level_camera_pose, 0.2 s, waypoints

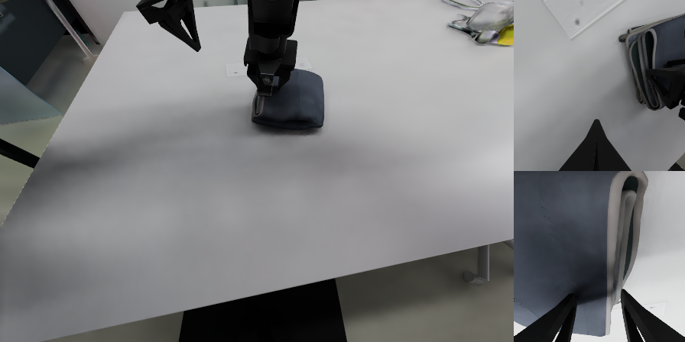R 31 251 389, 3 97 24, -99 -1 14, 46. L -132 173 413, 35 94 6, 85 -28 -45, 0. Base. Camera 306, 0 87 49, 100 0 0
R508563347503597524401499514046 L467543353535594506585472455000 B500500500

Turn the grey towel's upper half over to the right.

R507564347502597522401499514000 L469543354535593507585471456000
